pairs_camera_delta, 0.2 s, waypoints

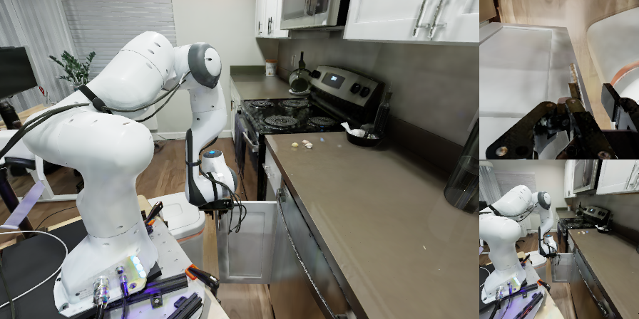R -103 256 1041, -1 81 59, -100 1 -4, 28. Camera 458, 0 -88 -47

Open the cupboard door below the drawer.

position x=+3 y=+1 z=+6 rotation rx=+0.2 ry=+0.4 rz=-0.4 grip=+58
